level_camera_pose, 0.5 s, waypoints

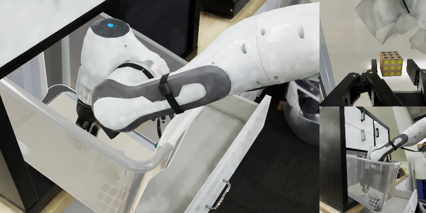R -179 702 638, -26 96 6, -55 -9 -83, 49. Camera 784, 0 68 73, 100 0 0
R455675409474596506445491417049

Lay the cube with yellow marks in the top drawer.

R456676410477597506444492417048
